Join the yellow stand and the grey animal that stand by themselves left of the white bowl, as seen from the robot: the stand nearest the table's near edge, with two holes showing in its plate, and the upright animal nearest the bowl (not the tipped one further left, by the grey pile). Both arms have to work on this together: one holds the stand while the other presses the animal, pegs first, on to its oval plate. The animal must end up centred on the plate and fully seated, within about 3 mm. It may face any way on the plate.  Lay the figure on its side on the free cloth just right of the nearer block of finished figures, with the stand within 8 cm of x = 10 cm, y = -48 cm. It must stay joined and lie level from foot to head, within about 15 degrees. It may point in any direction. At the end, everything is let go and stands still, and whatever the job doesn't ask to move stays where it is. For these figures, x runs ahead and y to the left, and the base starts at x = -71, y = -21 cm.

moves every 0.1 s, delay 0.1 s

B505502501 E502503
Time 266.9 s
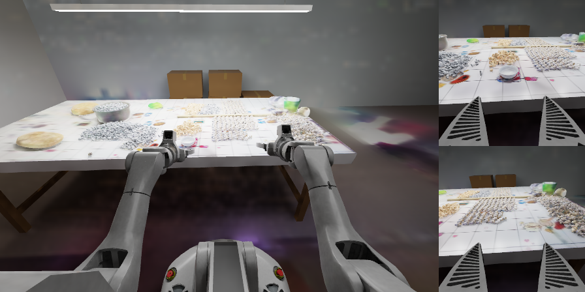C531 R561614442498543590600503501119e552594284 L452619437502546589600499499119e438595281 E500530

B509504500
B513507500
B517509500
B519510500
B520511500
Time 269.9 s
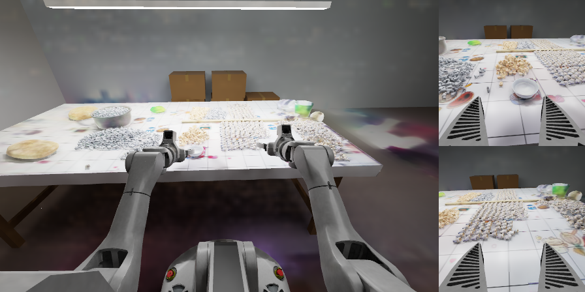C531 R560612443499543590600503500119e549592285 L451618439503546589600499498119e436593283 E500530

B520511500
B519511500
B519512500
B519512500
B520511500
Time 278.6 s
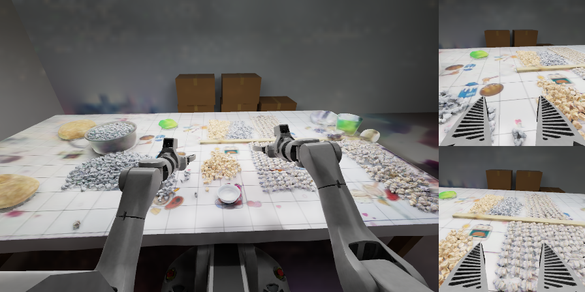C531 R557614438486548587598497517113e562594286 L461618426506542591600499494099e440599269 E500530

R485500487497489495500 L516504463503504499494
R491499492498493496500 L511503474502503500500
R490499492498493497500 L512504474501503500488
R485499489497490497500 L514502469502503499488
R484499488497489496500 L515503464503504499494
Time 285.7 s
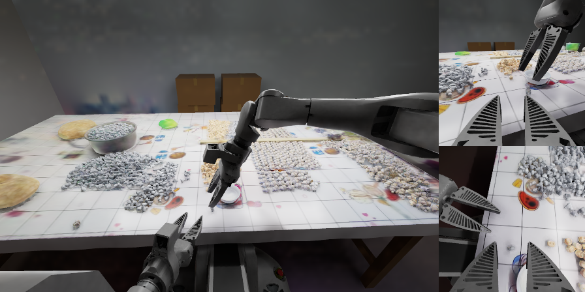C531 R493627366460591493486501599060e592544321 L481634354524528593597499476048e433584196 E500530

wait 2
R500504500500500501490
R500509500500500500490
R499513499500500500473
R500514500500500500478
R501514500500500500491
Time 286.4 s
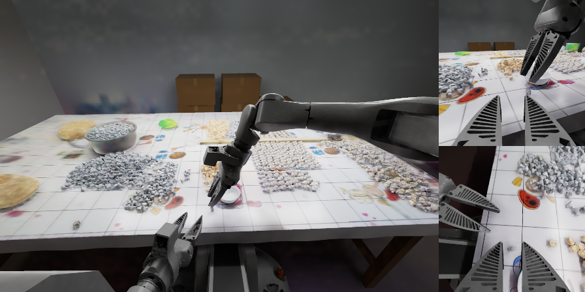C531 R493630365459591493487501599031e592546320 L481634354524528593597499476048e433584196 E500530

R500512500
R500508500
R500506500
R501507501
R501508501
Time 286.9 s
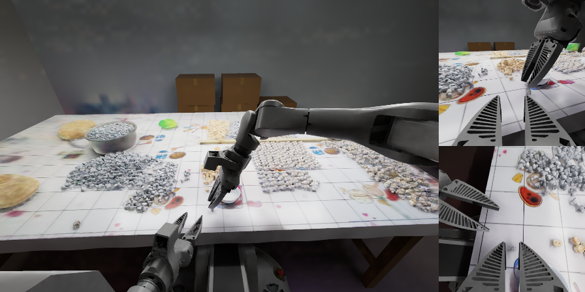C531 R493634365459591493487502599026e592548320 L481634354524528593597499476048e433584196 E500530

R500507501
R500506500500499500496
R500506500
R501504500
R501503499
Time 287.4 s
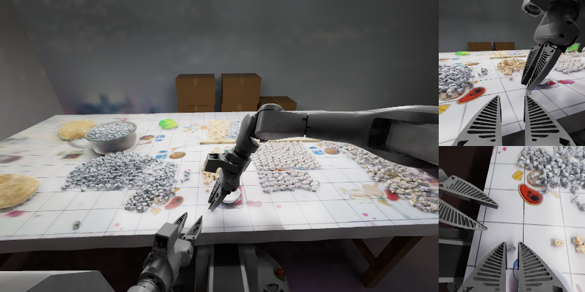C531 R493637366459591493487502599023e592549319 L481634354524528593597499476048e433584196 E500530

R501502499
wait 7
R500501499
R500501500500500500494
R500500500500500500494
R500500500500500500489
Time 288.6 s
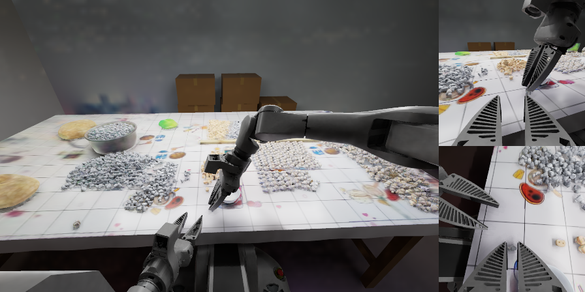C531 R493637365459591493487502599018e592549319 L481634354524528593597499476048e433584196 E500530

R500500500500500500491
R500500500500500500493
R500500500500500500495
R500500500500500500495
R500500500500500500495
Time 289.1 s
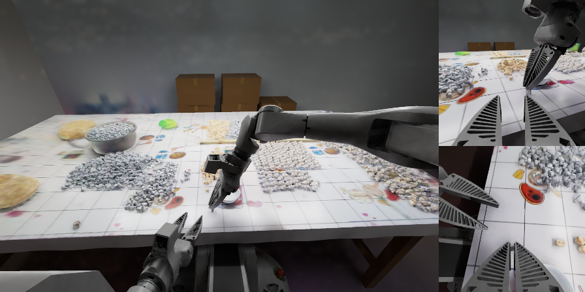C531 R493637365459591493486502599007e592549319 L481634354524528593597499476048e433584196 E500530

R500500500500500500504
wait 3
R500495500
R500490500
R500480502 L500500501
R499472504500502500500 L501501502
R496475514500506500500 L502501509500500500495
R495481521500509500500 L504502515500499500495
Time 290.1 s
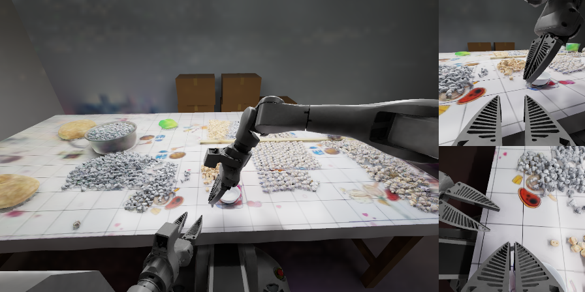C531 R493631366459591493488502599007e591546320 L481633355524527593597499476047e433584197 E500530

R492489530501513500500 L506503522500498500495
R491495536501516500500 L506504527
R494500522500511500500 L504502519
R493502521499510500500 L504502520500498501500
R491503530499514500500 L506504526
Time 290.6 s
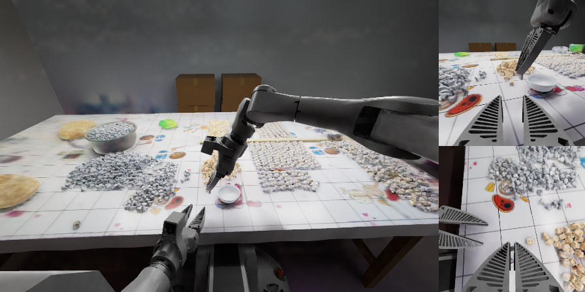C531 R490627380459591503509501600007e583546323 L483634364522527594597498478041e436590205 E500530

R493502520500510500500 L504502519
R494505512500507500500 L504501520500498501494
R495507518500509500500 L506504525500497501494
R495506514499507500500 L507503531500498500495
R496504506499504501500 L507503531500498500500
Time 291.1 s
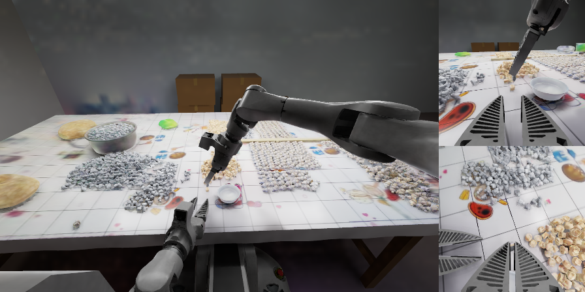C531 R487629391461591510526501597007e575548324 L486635375519527594598499481035e440596214 E500530

R497501502 L505501520
L504501517
L504503518499499501500
R499498500 L504503517
R499498500 L504502514
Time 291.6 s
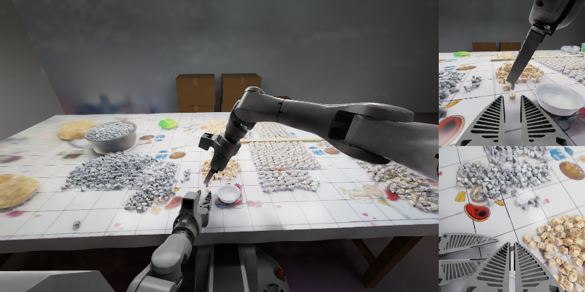C531 R487630392460591510528501596007e573549324 L488636386517527595599498483033e443600224 E500530

L503503512500499501500
Re501494502 L502503510
Re501493502 L501502507
R501497504 L501501506
L501501506
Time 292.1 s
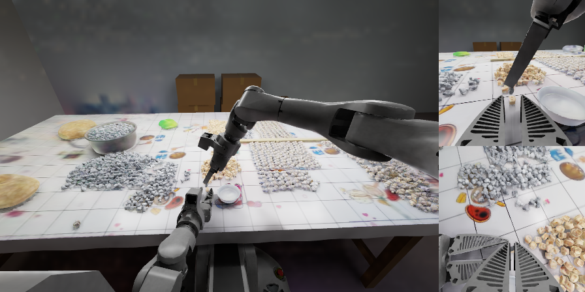C531 R486630392460591510528502596007e573548324 L489637390516527595599499484033e445601229 E500530

L501502507
L501502505
L501501505500500500495
L501501505500500500495
L501501503
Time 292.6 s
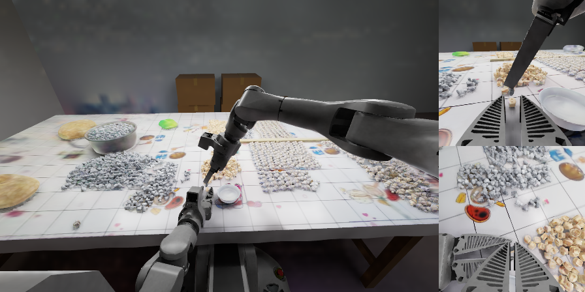C531 R486630392460591510528502596007e573548324 L490637393516528595599499484029e445602231 E500530

hold
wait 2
L500500501500500500495
L500500501500500500495
L500500501500500500491
L500500500500500500491
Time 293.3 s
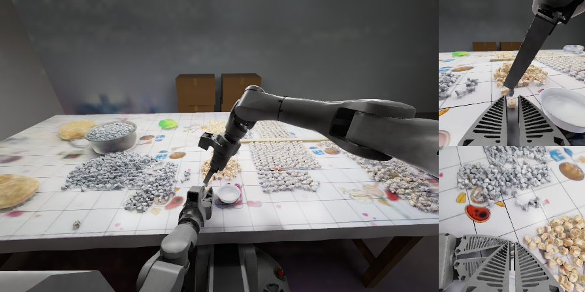C531 R486630392460591510528502596007e573548324 L490638393516528595599499484021e445602232 E500530

L500500500500500500491
L500500500500500500493
L500500500500500500495
L500500500500500500495
L500500500500500500506
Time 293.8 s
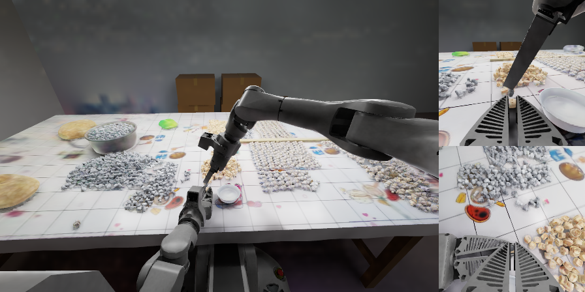C531 R486630392460591510528502596007e573548324 L490638393516528595599499484015e445602232 E500530

hold
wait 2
R501502500
R502504500
R502507500
R501509499
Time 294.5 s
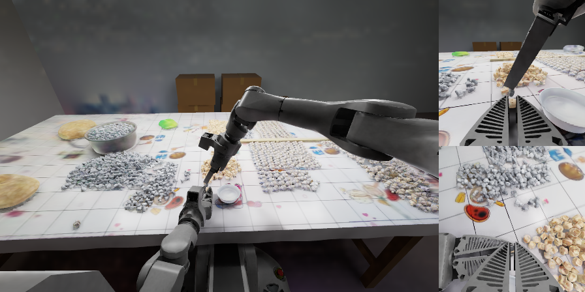C531 R487631392460591510528502596007e574548324 L490638393516528595599499484015e445602232 E500530

R501509499
R501509500
R501507500
R500506499
R500506499
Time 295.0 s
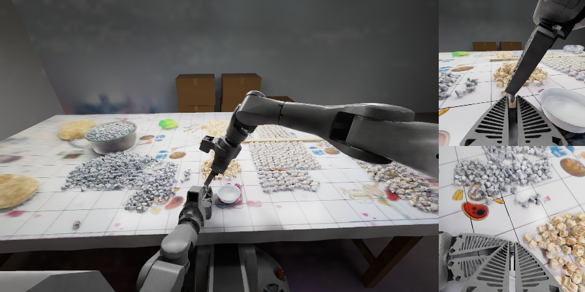C531 R487634392460591510528502596007e574549324 L490638393516528595599499484015e445602232 E500530

R500506499
R500505499
R500503499
R500502499e499496501
R500501499e500495502
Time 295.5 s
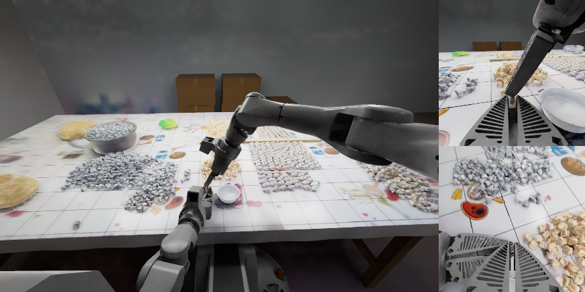C531 R487635392460591510528502596007e574550323 L490638393516528595599499484015e445602232 E500530

R500500500
hold
hold
hold
hold
L500500500500500500514
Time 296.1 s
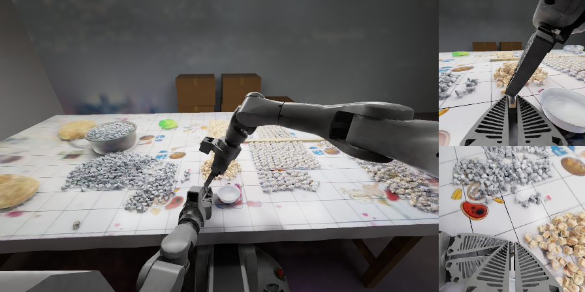C531 R487635393460591510528502596007e574549324 L490638393516528595599499484015e445602232 E500530

L500500500500500500514
L500500500500500500509
hold
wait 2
R500499499 L499499496
L498498493
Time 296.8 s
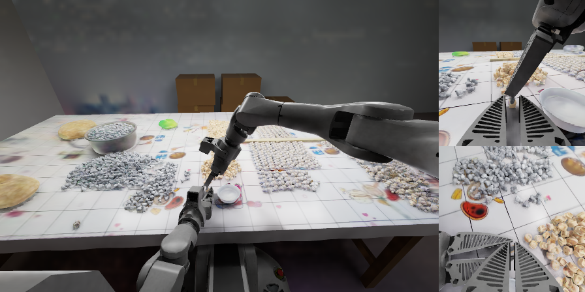C531 R487635393460591510528501596007e574548324 L490637393516527595599499484026e445602231 E500530

R500494499 L497496485
R500489499 L496495479
R499490500 L498499484
R498489500 L498501486499500501511
R498488500 L498498485499500501511
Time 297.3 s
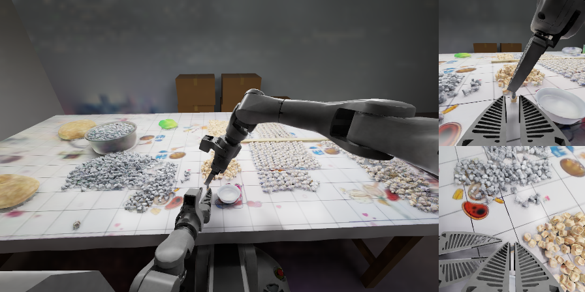C531 R487632392461591510528501596007e574547324 L489634387516526595599498484029e444600225 E500530

R498488500 L497498485499500501506
R498490500 L498499487
R498492500 L498500490
R498493500 L499502493
R498494499 L499502494
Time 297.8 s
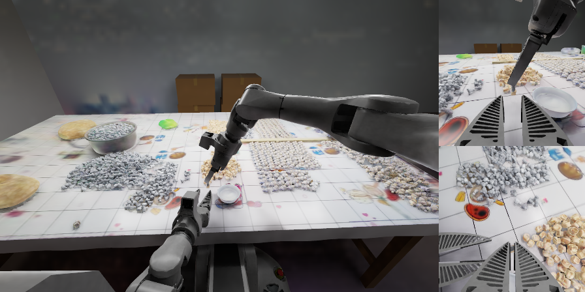C531 R488629393461591510528501596007e574545325 L488632382516527595599499484036e444599220 E500530

R498494499 L499501494
R498493500e501491502 L499501493
R498493500e501490503 L498501493
R499493505 L499501494
R499495503 L499502496
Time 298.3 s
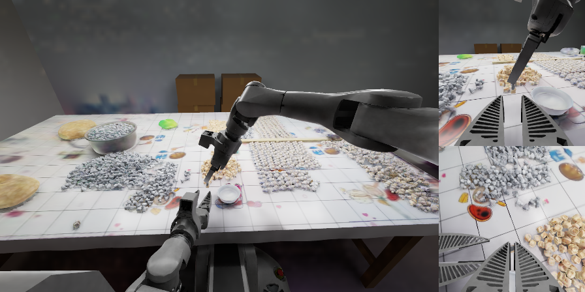C531 R487628392461591510528502596007e575543325 L488631379516527595599499484036e443598218 E500530

R499497502 L499503497
R499498502 L499503498
R498498501 L500503499
R498499501 L500503499
R499499501 L499503499
L500502499
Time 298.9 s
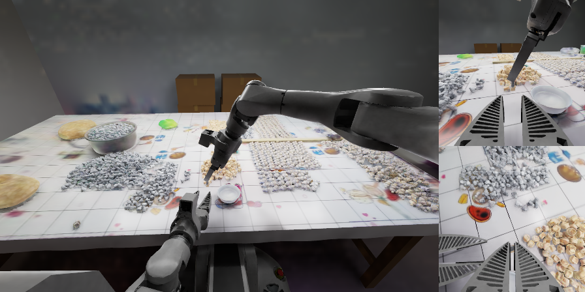C531 R487627392460591510528502596007e575543326 L487631379516527595599499484036e443598217 E500530

hold
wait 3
R507496500500498497500
R515492500501497495500
R525487502502496493500
R534486501501495491500
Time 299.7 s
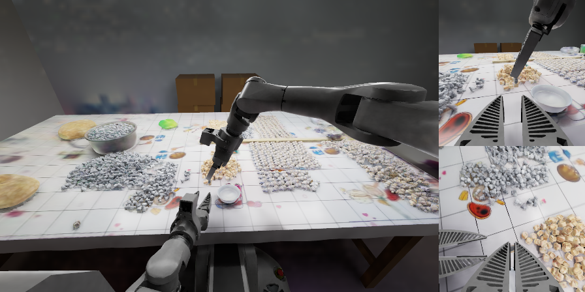C531 R491625392464593510525500597007e576539326 L487631378516527595599499484036e443598217 E500530

R535485503502496491500
R535487504502495490500
R538491501502494489500
R536490503503494489500
R522493502501496493500
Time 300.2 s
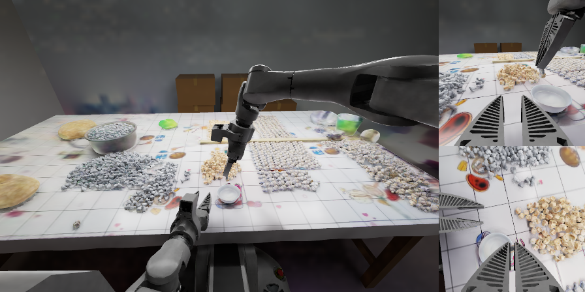C531 R509621393480597510515493599007e581530327 L487631378516527595599499484036e443598217 E500530

R522496502501496493500
R531500502502495491500
R536500501502494489500
R523499500501496493500
R522498501501496493500
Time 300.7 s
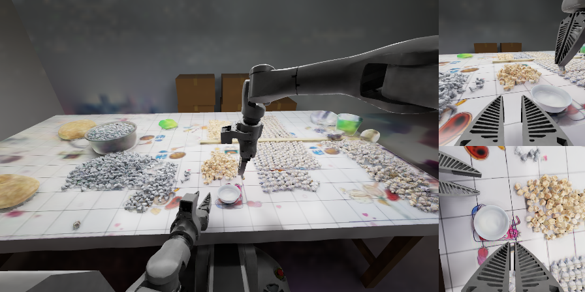C531 R524620393494599511506489599007e584523326 L487631378516527595599499484036e443598217 E500530

R532500501501494490500
R537499501502493489500
R522498501501496494500
R522498500501496493500
R533500500502494490500
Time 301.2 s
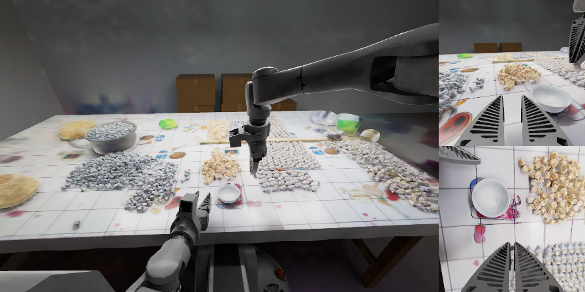C531 R537620394507599514496487599007e587519325 L487631378516527595599499484036e443598217 E500530

R537499500502494489500
R522498501501496493500
R522499501501496493500
R532501500501494490500
R537500499501494489500
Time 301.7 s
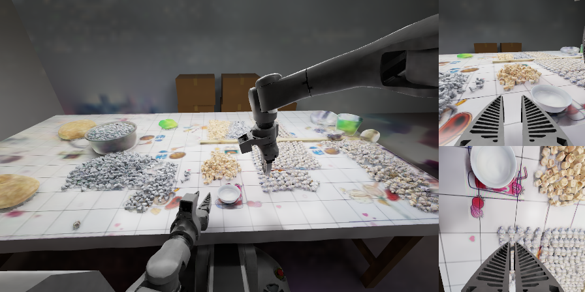C531 R553621395521596518485485598007e590515324 L487631378516527595599499484036e443598217 E500530

R522498500501496494500
R522498501501496493500
R532500501501495490500
R536500500501494489500
R521499500501496493500
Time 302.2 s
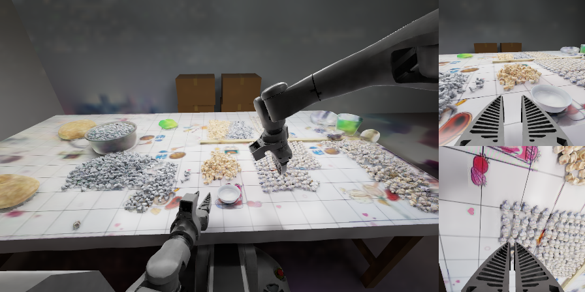C531 R569621395534591522474486596007e593511323 L487631378516527595599499484036e443598217 E500530

R522499501501496493500
R532499502502494490500
R536499502502493489500
R521498502502496493500
R521498502502496493500
